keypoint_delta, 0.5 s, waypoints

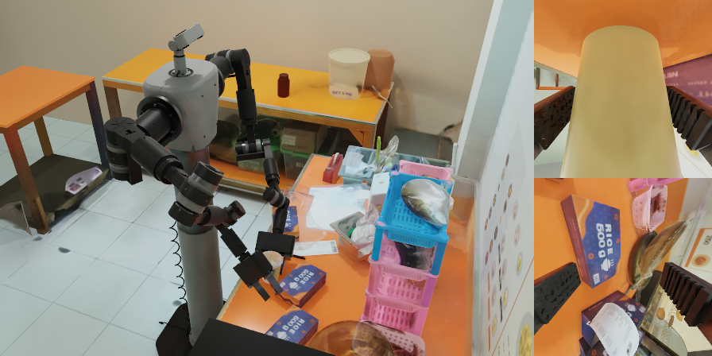R 16 1193 1085, 61 61 -50, 47 -79 -39, 79. L 13 1314 1312, -19 43 -88, 98 0 -21, 79. Camera 1359, 0 56 83, 100 0 0

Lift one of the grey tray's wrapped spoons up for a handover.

R499503501498503500503496497 L513444558497498501506499498
